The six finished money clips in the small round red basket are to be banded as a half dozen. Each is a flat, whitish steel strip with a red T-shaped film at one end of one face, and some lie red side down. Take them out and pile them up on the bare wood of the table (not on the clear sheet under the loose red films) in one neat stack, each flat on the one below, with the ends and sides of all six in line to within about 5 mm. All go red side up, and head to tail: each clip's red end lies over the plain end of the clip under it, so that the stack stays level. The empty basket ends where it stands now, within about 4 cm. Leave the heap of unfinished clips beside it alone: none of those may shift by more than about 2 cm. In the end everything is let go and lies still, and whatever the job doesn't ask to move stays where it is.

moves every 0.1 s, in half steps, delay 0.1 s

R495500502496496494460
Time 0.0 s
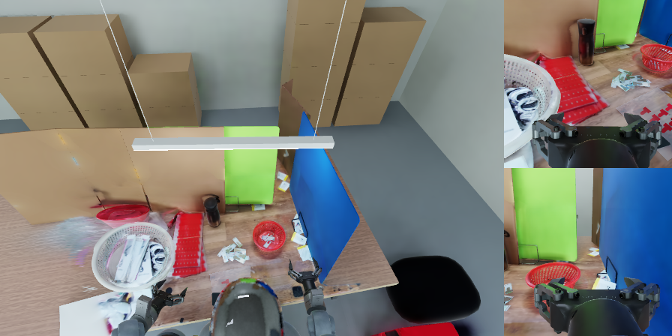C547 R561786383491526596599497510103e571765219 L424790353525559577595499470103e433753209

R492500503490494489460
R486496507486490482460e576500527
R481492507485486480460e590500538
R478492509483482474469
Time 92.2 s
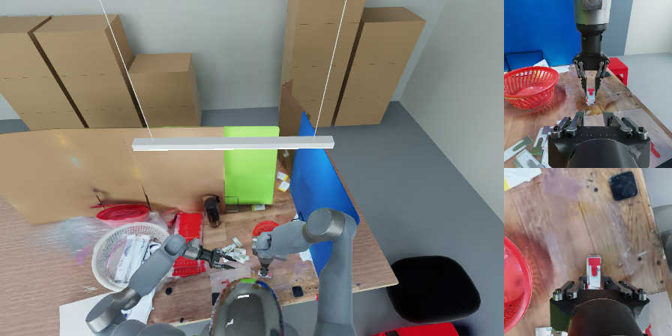C547 R519821373499600499488499401030e568671355 L486803376588546490489500401033e384746304

hold
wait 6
R498506499500500500506
R498512499500500500506
R499516502500500500505
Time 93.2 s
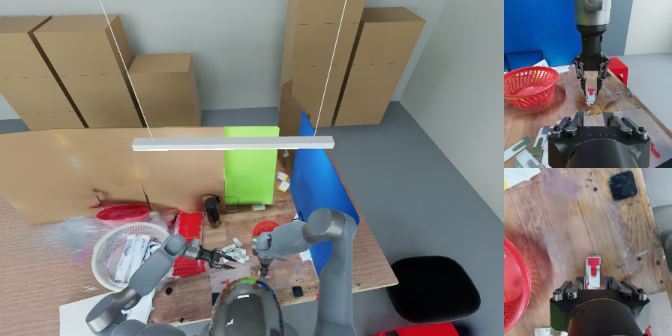C547 R519822372499600498488498401035e568672355 L486803376588546490489500401033e384746304

R500510504
R502508505
R502510505
R501510503
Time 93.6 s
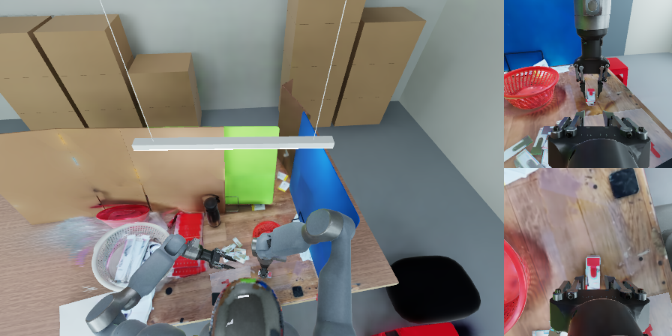C547 R518824373499600498488498401036e568674356 L486803376588546490489500401033e384746304

R501510503
R500506504500500500483
R502502505500500500483
R502502501500500500487
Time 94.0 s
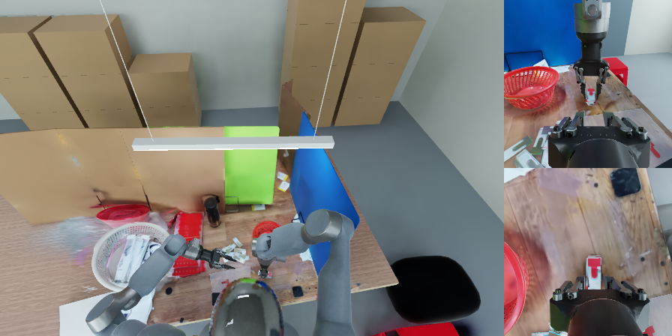C547 R518825373499600498488498401023e568675356 L486803376588546490489500401033e384746304

hold
hold
hold
hold
R502500501501500498512
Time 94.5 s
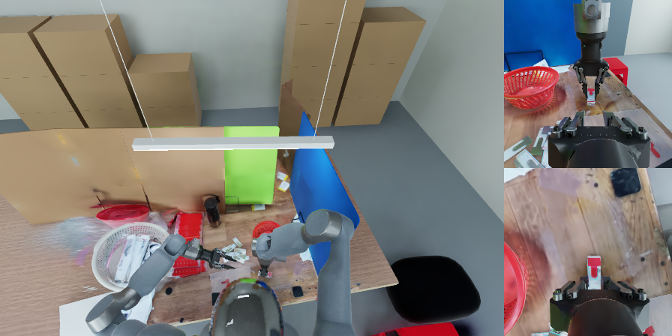C547 R518825373499600498488498401022e568675356 L486803376588546490489500401033e384746304

R502500501503500499512
R502500501500500500510e509504500
hold
hold
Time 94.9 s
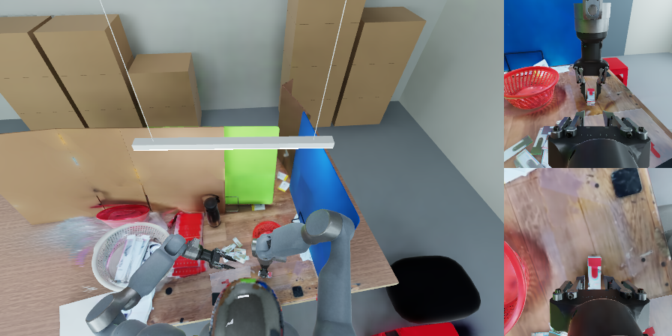C547 R519825373499600498488498401033e568675356 L486803376588546490489500401033e384746304

hold
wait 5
R500478500
R500454500
R496428503
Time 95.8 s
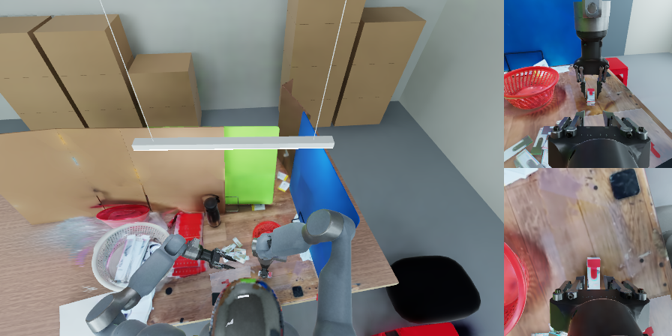C547 R519821373500600498488498401033e569672355 L486803376588546490489500401033e384746304

R497418501
R497424501
R497434501
R497462501e494462484
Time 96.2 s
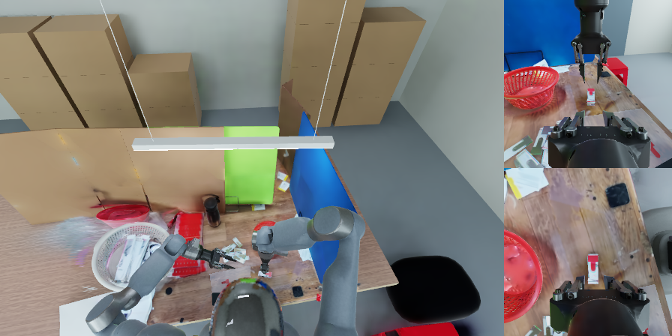C547 R519808373499600498488498401033e571663351 L486803376588546490489500401033e384746304

R497484501e491480491
R501496498
hold
hold
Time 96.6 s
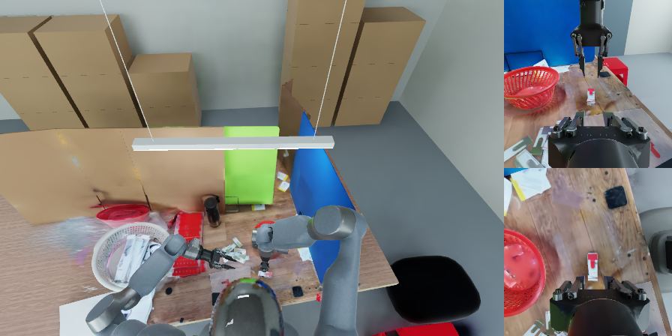C547 R519805373499600498488498401033e571659350 L486803376588546490489500401033e384746304

hold
hold
hold
hold
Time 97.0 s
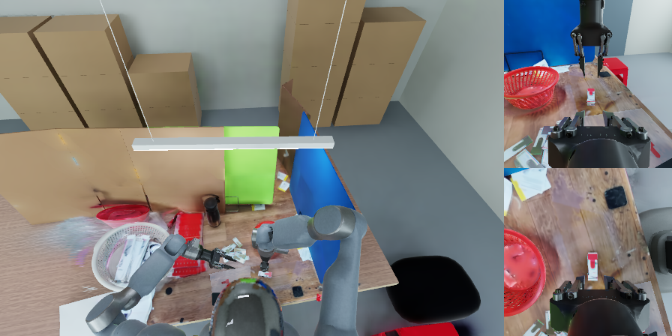C547 R519805373499600498488498401033e571659350 L486803376588546490489500401033e384746304

hold
hold
hold
hold
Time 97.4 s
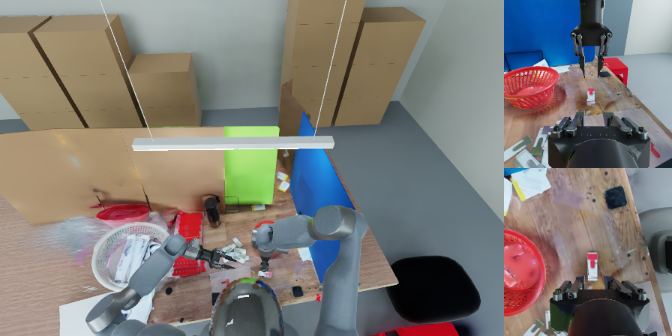C547 R519805373499600498488498401033e571659350 L486803376588546490489500401033e384746304

hold
hold
hold
hold
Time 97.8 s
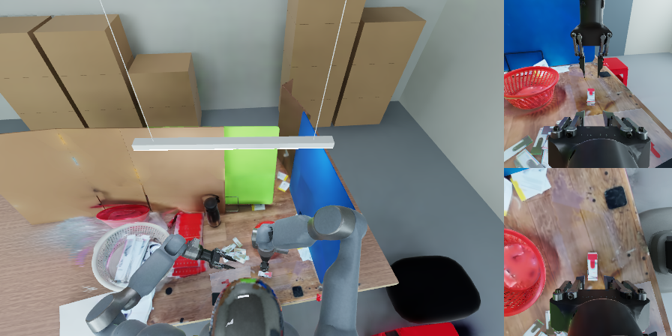C547 R519805373499600498488498401033e571659350 L486803376588546490489500401033e384746304

done
